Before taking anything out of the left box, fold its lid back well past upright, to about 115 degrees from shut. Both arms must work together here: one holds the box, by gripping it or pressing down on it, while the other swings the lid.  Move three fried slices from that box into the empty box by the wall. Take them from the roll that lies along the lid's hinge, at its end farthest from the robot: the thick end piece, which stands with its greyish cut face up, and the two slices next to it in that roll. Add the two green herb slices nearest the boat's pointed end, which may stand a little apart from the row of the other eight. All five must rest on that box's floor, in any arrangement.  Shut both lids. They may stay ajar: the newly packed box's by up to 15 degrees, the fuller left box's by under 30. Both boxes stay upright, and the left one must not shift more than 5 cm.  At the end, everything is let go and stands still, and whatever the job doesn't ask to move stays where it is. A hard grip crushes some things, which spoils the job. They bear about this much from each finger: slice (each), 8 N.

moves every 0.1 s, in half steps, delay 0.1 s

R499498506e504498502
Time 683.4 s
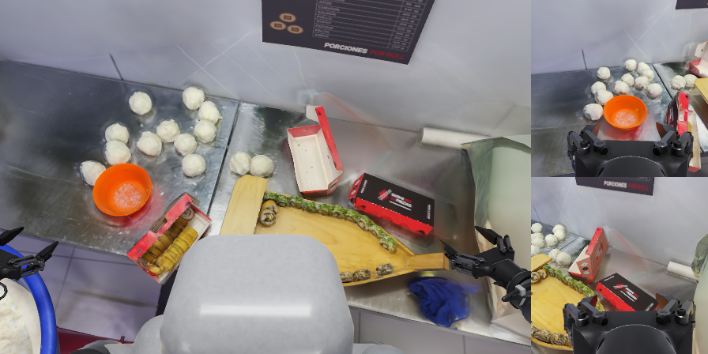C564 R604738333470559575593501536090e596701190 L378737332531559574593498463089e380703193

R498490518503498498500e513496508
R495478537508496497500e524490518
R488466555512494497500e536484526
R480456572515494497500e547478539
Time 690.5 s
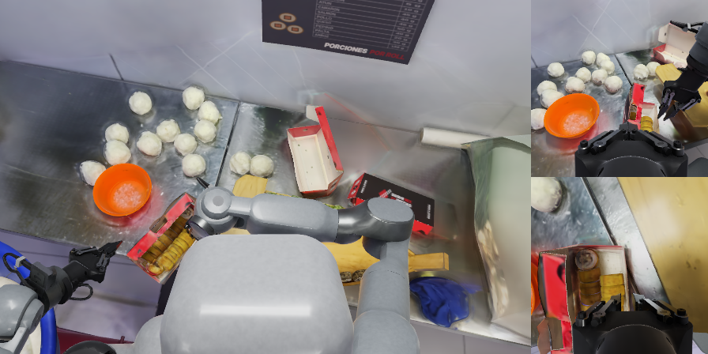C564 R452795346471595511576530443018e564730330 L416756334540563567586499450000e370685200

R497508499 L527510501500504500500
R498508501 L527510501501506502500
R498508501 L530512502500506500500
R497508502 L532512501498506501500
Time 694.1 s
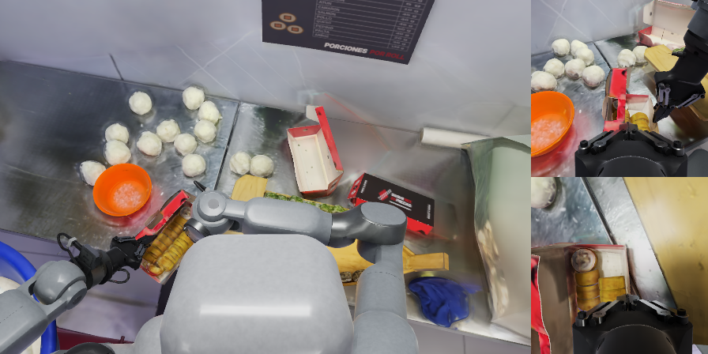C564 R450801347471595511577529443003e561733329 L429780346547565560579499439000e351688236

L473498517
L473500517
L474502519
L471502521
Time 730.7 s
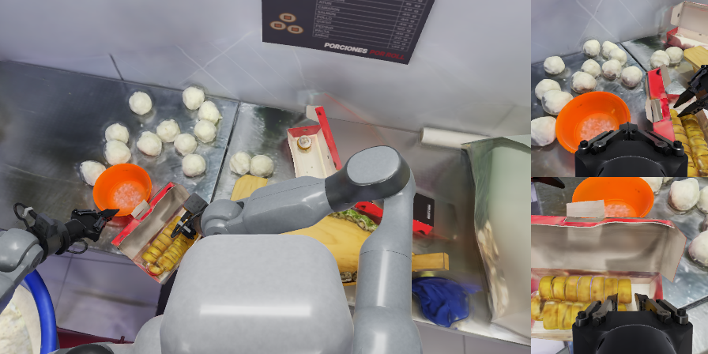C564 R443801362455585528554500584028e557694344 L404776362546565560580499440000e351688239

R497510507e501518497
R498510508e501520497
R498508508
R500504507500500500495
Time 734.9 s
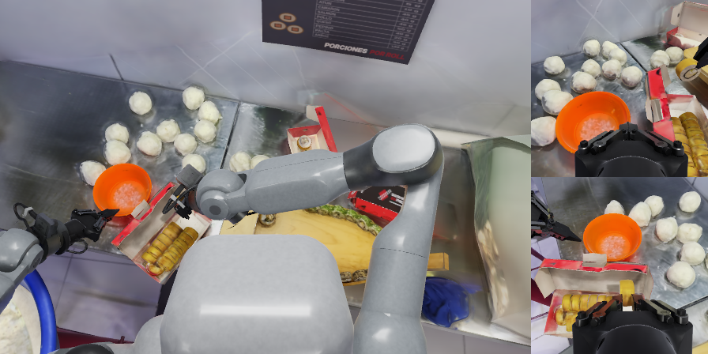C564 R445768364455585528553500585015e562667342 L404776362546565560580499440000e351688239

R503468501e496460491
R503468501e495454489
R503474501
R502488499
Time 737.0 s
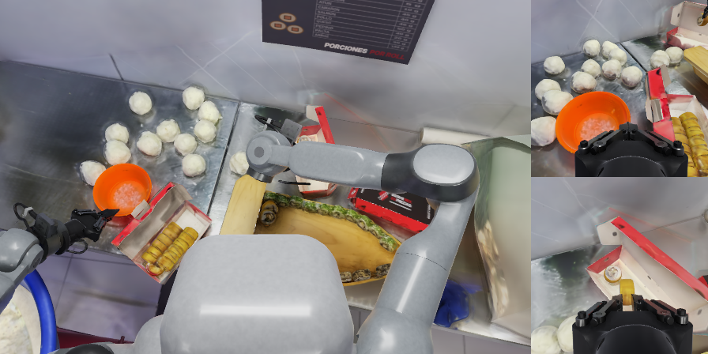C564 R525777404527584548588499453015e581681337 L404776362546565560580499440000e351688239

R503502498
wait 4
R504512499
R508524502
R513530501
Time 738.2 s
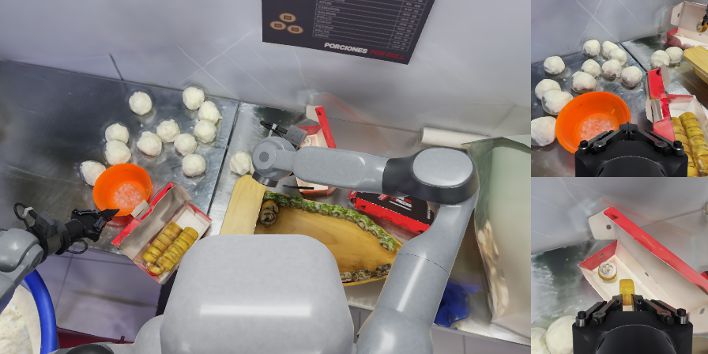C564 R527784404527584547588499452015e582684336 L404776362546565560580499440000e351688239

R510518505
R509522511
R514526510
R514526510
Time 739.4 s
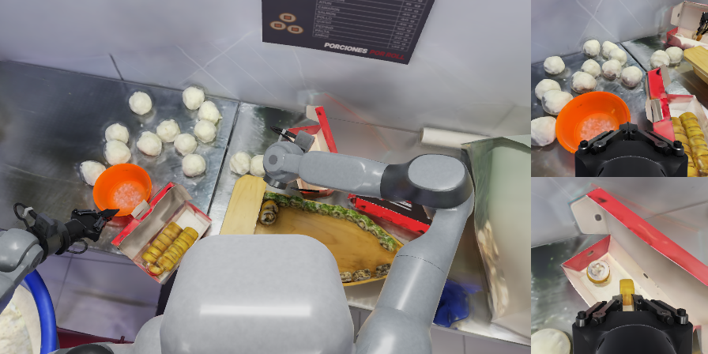C564 R533797409527584547588499452015e582690336 L404776362546565560580499440000e351688239

R510520508
R507514507
R504510507
R503508505
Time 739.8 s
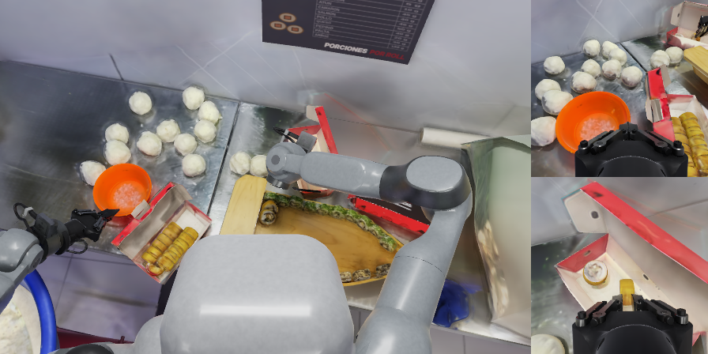C564 R535801410527584547587499452015e582692336 L404776362546565560580499440000e351688239

R503508505
R503508505
R503510505
R502506503499500498512
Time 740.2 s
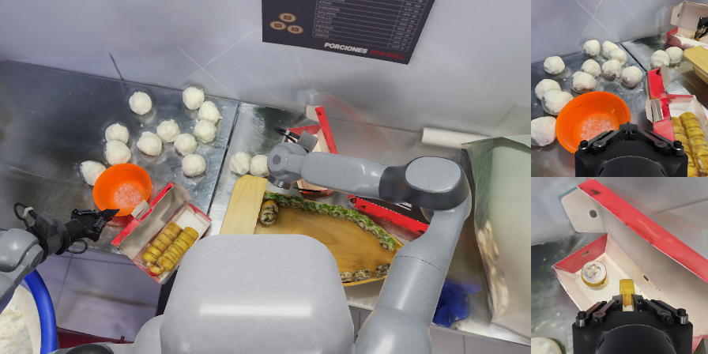C564 R536802411527584547587499451015e582693336 L404776362546565560580499440000e351688239

R501502502499500498512
R498500501500500500509e502510499
Re503508498
hold
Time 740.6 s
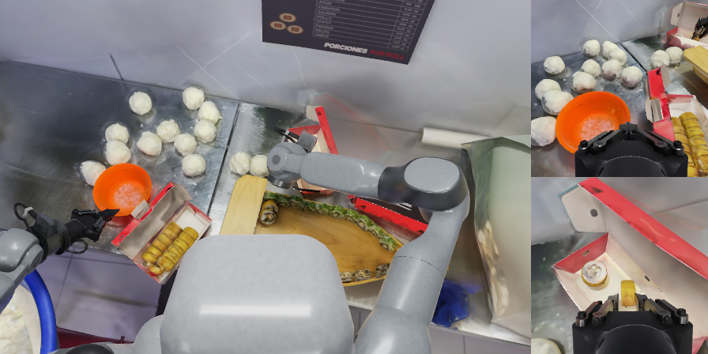C564 R536803411527584547588498452026e581694336 L404776362546565560580499440000e351688239

hold
hold
R498488497
R492478491
R487472492
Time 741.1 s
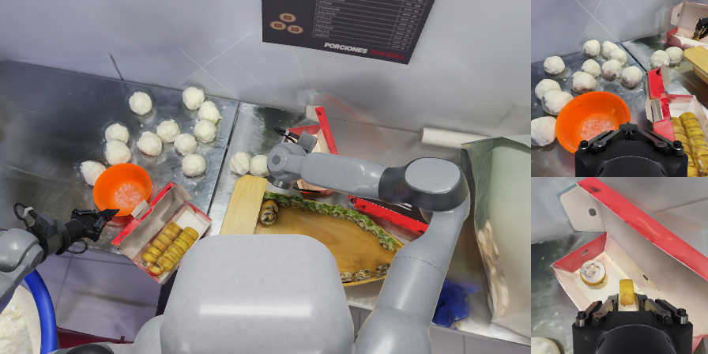C564 R536802410528584547587498452026e582694336 L404776362546565560580499440000e351688239

R485472491
R487474492
R487474492
R487474492
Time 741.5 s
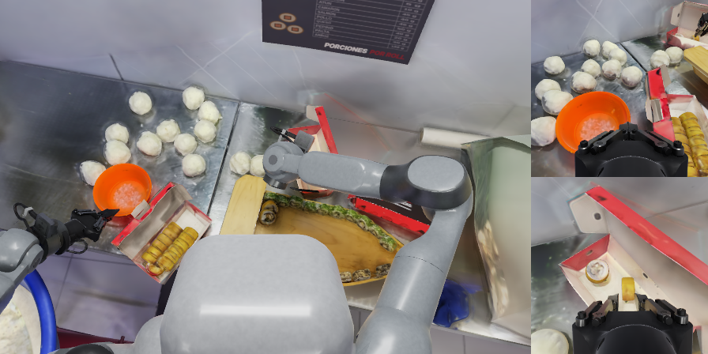C564 R533797408528584547588498452026e582691336 L404776362546565560580499440000e351688239

R486472493
R486472490
R486472490
R490480495
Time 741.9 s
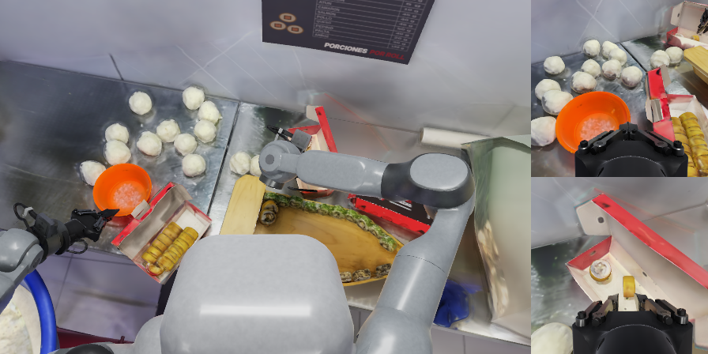C564 R531792406528584547587498452026e582689336 L404776362546565560580499440000e351688239

R491478497
R490474495
R485470495
R485470495e493474504
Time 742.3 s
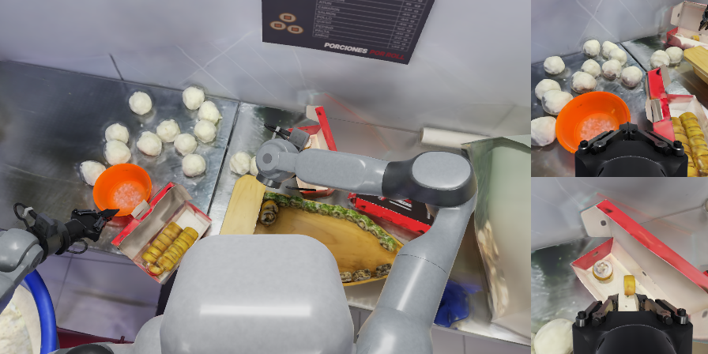C564 R530788405528584547587498451026e582686336 L404776362546565560580499440000e351688239

R485470495e493472504
R486468497
R487470494
R491480497
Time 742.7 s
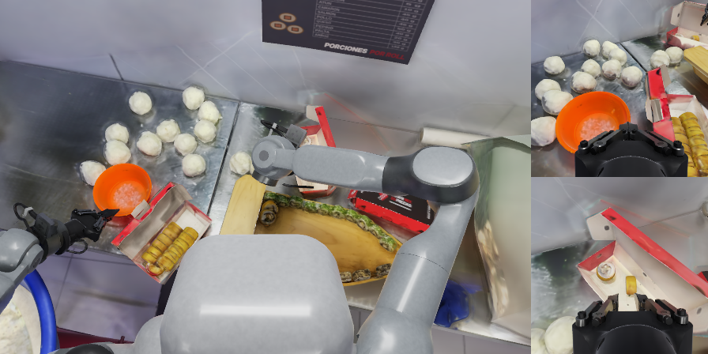C564 R527782403528584547587498451026e581682337 L404776362546565560580499440000e351688239

R493490500
R497498499
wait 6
R485500503500492500500e497500502
R446500504503474501500e489504505
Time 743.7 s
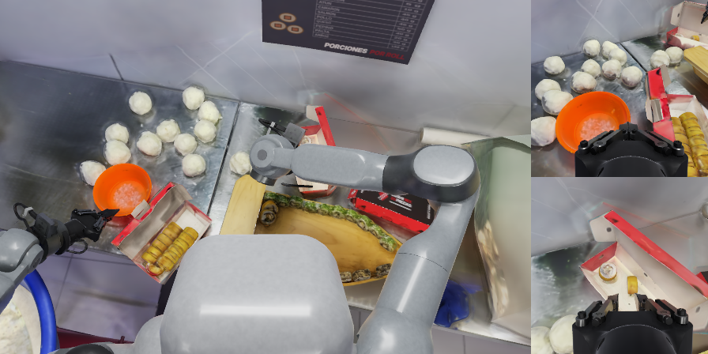C564 R526780403527584547588498452026e581681337 L404776362546565560580499440000e351688239

R390502500506448501500e480508510
R338506479506426501500e471512514
R302510445503412501500e463514517
R285512404500404500500e459516517
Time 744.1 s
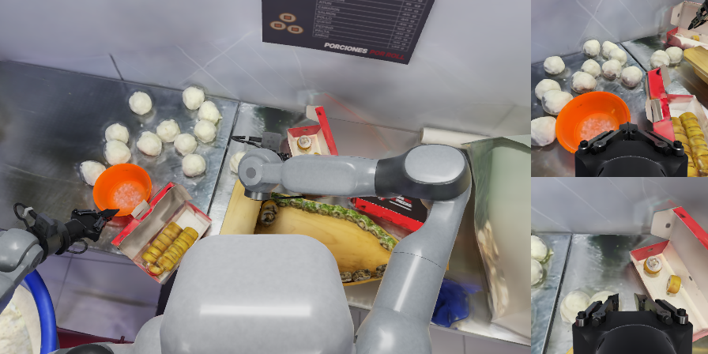C564 R501780402505582557600499492026e577683338 L404776362546565560580499440000e351688239

R288514366498400501500e458518516
R312516336496404501500e461518513
R349514324493412497500e463518512
R386512333493426497500e466514510
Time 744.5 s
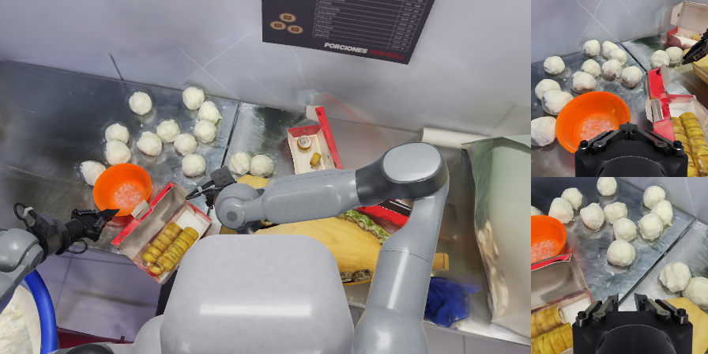C564 R461783375467583546581499559026e570686341 L404776362546565560580499440000e351688239

R426508364493444497500e474512507
R461506415496466498500e483508504
R484502468500488500500e494504502
R497502492
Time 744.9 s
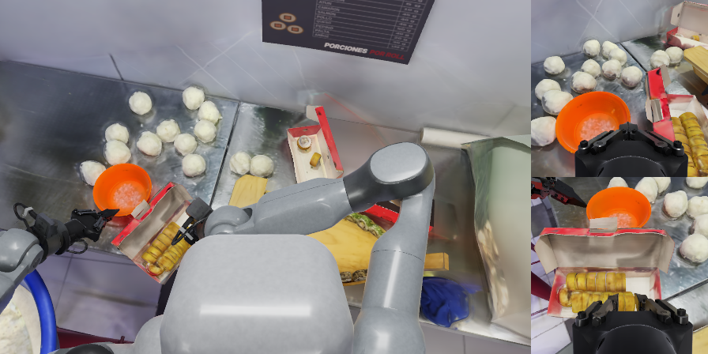C564 R448784352456585530556500583026e565688343 L404776362546565560580499440000e351688239

R501502497
hold
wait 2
R495512503
R492522505
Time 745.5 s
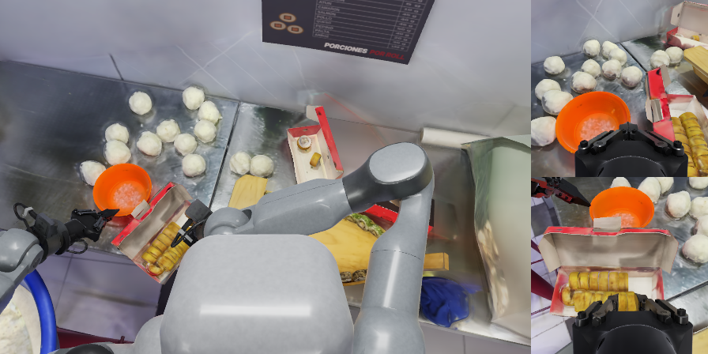C564 R448784352456585530556500583026e564688343 L404776362546565560580499440000e351688239

R489526505
R489524505
R491520504
R492518503
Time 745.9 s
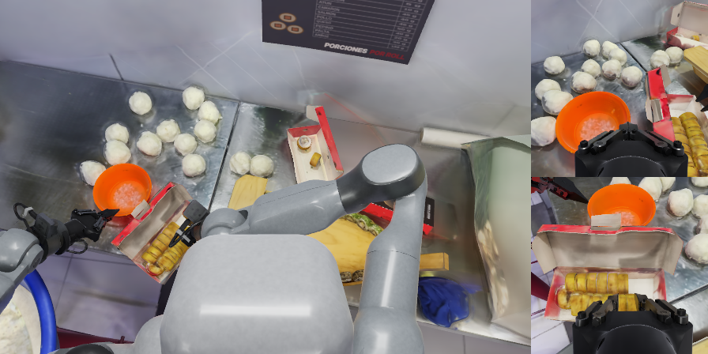C564 R446788353456584530556500583026e562691343 L404776362546565560580499440000e351688239

R492516503
R492514503
R494514502
R494514502
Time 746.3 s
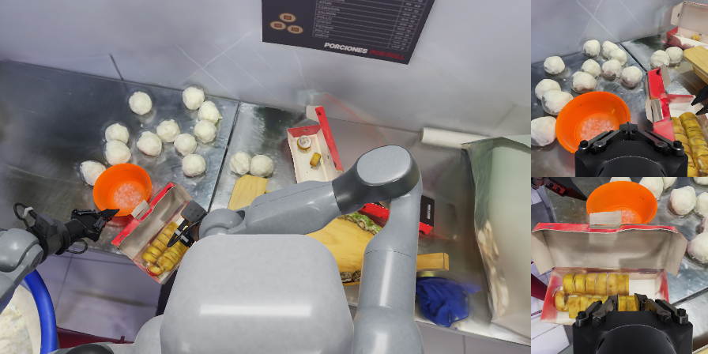C564 R444791354456585530556500583026e560692344 L404776362546565560580499440000e351688239

R494512502
R495510503
R497510502
R497512502
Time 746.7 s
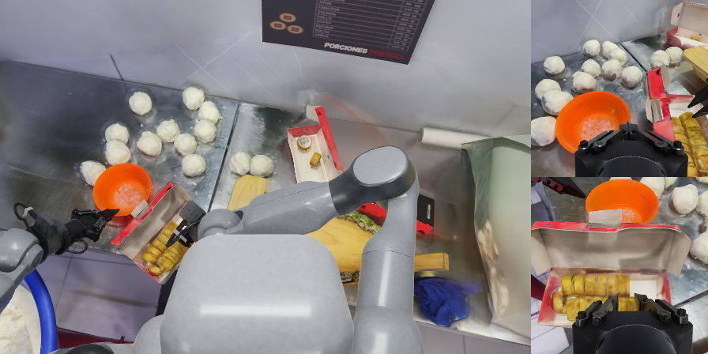C564 R443793355456585530556500583026e559694344 L404776362546565560580499440000e351688239

R496512501
R494510502
R494510502
R496510501
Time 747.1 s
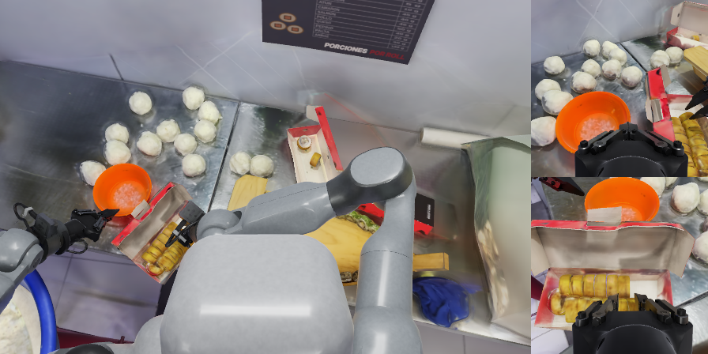C564 R442795355456585530556500583026e558695344 L404776362546565560580499440000e351688239

R496510501
R496510501
R495510503
R497508502
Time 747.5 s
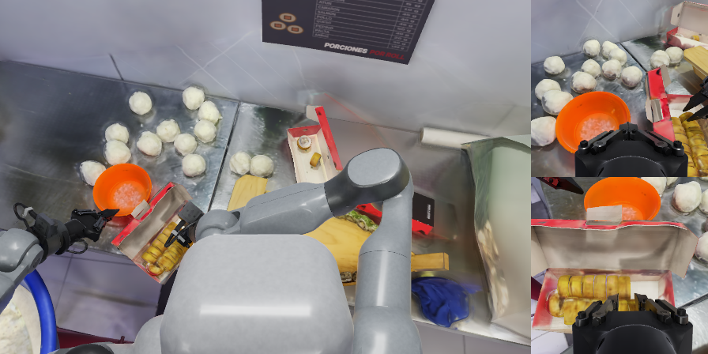C564 R441796355456585530556500583026e557696344 L404776362546565560580499440000e351688239

R498504501e503512498
Re503512498
hold
hold
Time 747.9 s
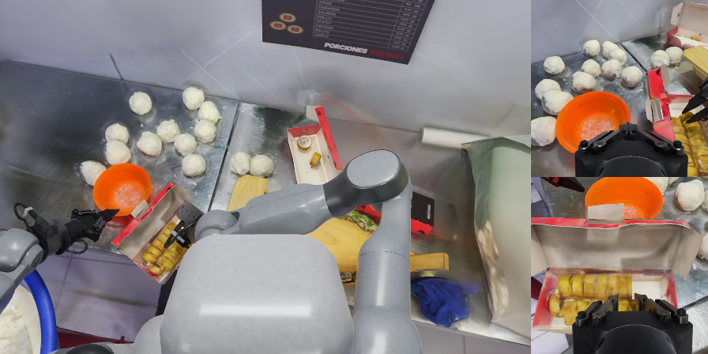C564 R441797355456585529555500583026e557697344 L404776362546565560580499440000e351688239

hold
R497506507
R494514509499502498500
R491516504
R492514498
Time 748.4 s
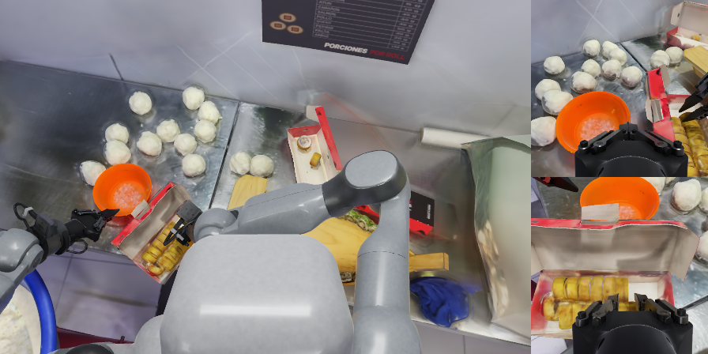C564 R441799357457585530556499583026e556698344 L404776362546565560580499440000e351688239

R493512497
R494512499
R496512501
R498514504e502518496
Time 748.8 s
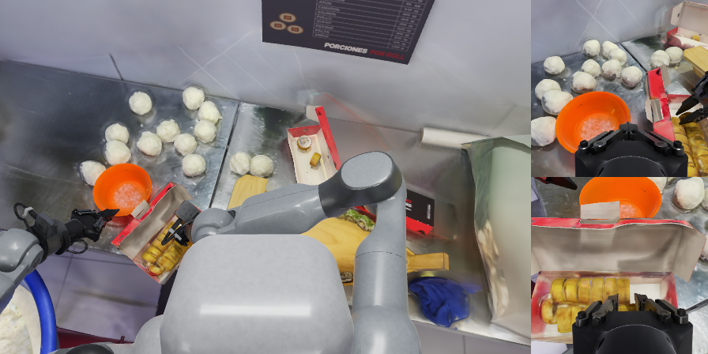C564 R439800358457585530556500583026e555699344 L404776362546565560580499440000e351688239

R497514507e502518496
R496512505
R498506504498500501495
R497504499498500501495
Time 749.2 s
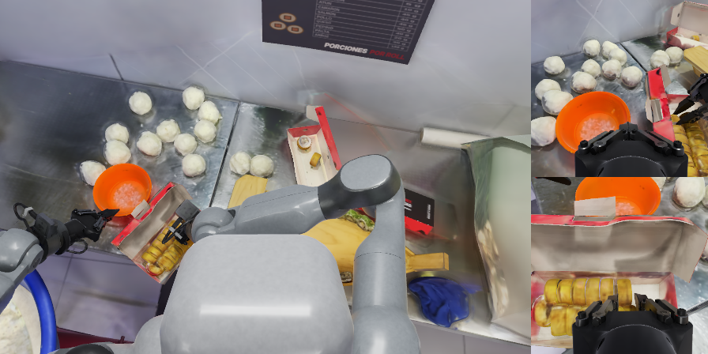C564 R439803359457585530557500583026e555702343 L404776362546565560580499440000e351688239

R499502498500500500495
R499500498500500500495
R499500498500500500495
R498500497500500500495
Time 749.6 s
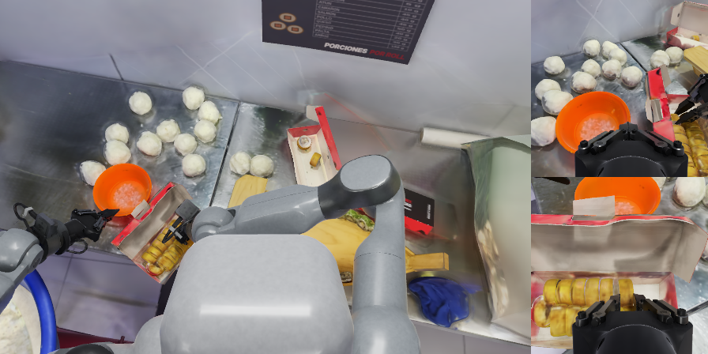C564 R439803359457585530557500582020e555702343 L404776362546565560580499440000e351688239

R499500498500500500495
hold
hold
hold
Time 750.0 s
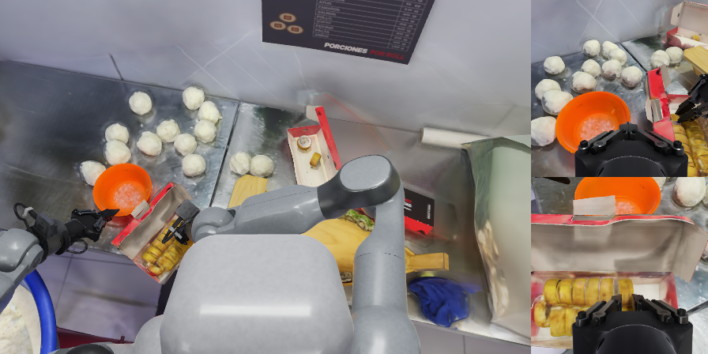C564 R439803359457585530557500582016e555702343 L404776362546565560580499440000e351688239

hold
R500488500
R500476500
R503468505
R503470508
R504470507
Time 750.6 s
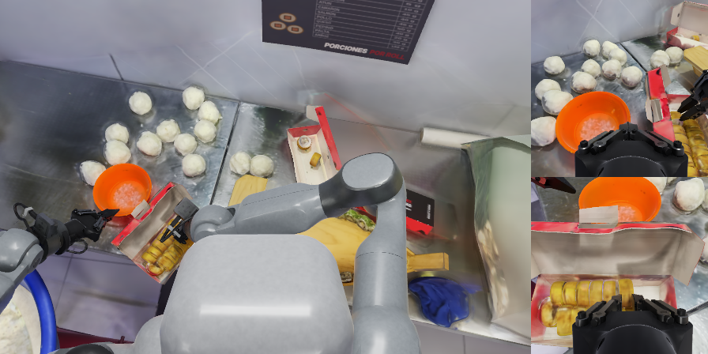C564 R439799359456585529556501583016e555700343 L404776362546565560580499440000e351688239

R504470507
R504468507
R506468506
R505470504
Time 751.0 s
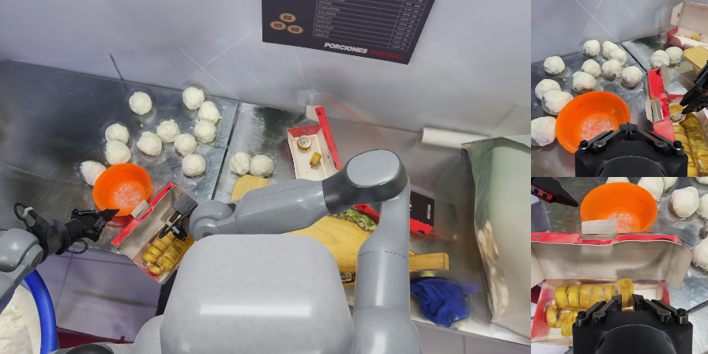C564 R439793359456585529556501583016e556696344 L404776362546565560580499440000e351688239

R503470505e502464503
R503468505e502460503
R503468505
R504470502
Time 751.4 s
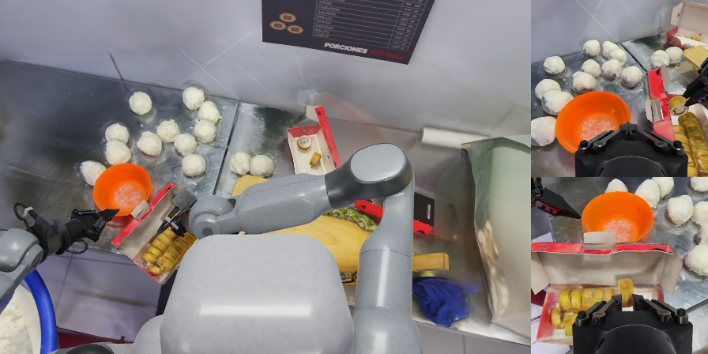C564 R440787359456585529557501582016e557691344 L404776362546565560580499440000e351688239

R505468504
R505468504
R505472504e503464501
R505472504e500460500
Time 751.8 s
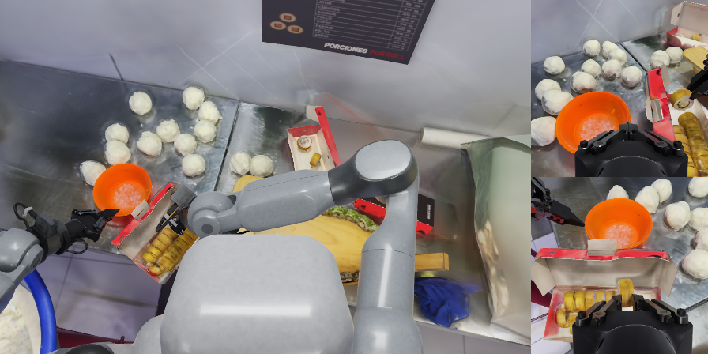C564 R440782359456585529557501582016e558687344 L404776362546565560580499440000e351688239

R505472504
R503470501
R504468502
R503466505
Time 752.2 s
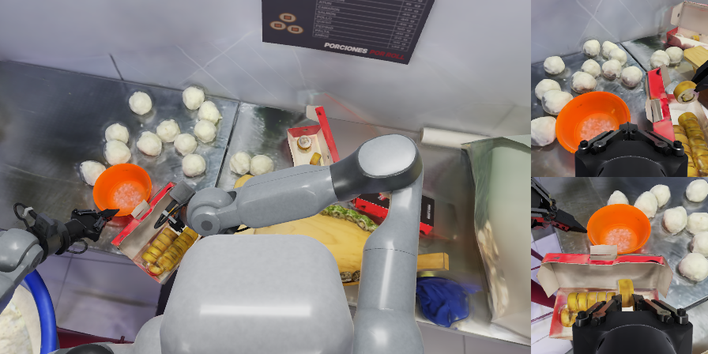C564 R441776359457585529556501583016e558681344 L404776362546565560580499440000e351688239

R503468505e502460496
R503474505e501458497
R505474504
R506472501
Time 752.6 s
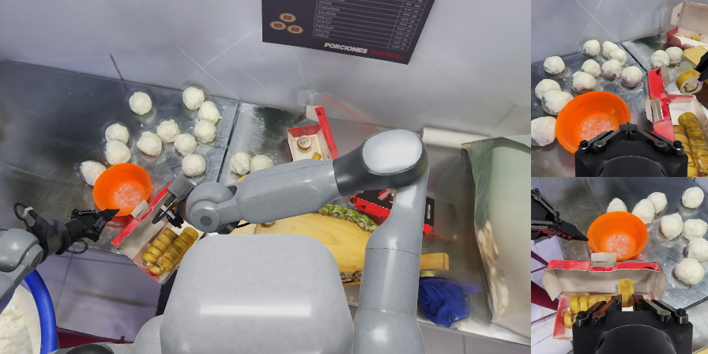C564 R441770359456585530557500582016e559675344 L404776362546565560580499440000e351688239

R504468502
R503466505
R503468505e503458493
R503468505e502454492
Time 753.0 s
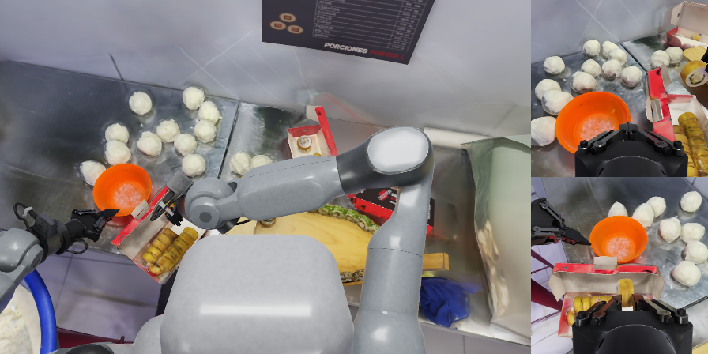C564 R441765359456585529557501582016e560671343 L404776362546565560580499440000e351688239

R506472506
R504486502
R501496502
hold
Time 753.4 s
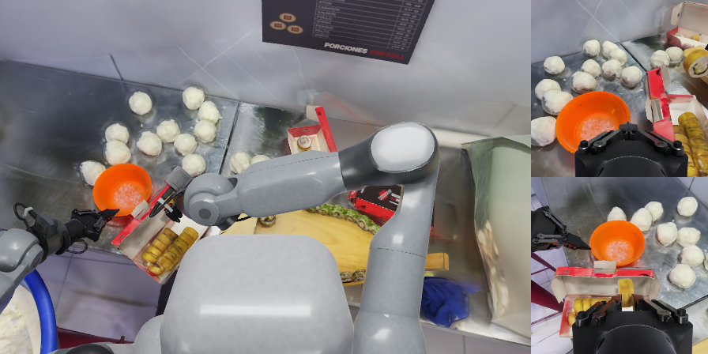C564 R442761359457585530557500582016e560666342 L404776362546565560580499440000e351688239

hold
R503496519499508503500e504504499
R512488573501528509500e512514500
R536482643503558515500e520528501
R578486693501584516500e525540502
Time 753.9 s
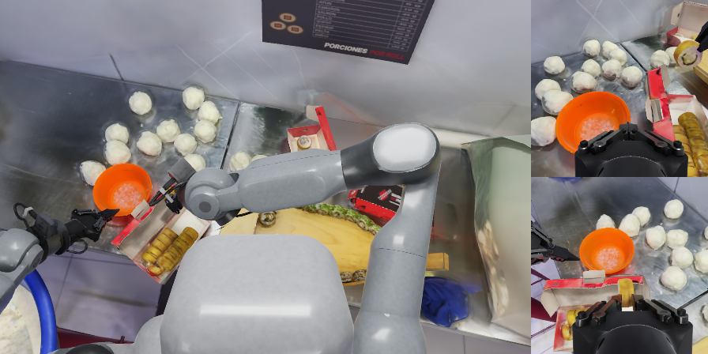C564 R443759369458583537568502573016e561668342 L404776362546565560580499440000e351688239

R632500710495602515500e531550499
R688522697487616513500e535556499
R734548653479624509500e537558495
R749568593472622504500e536556493
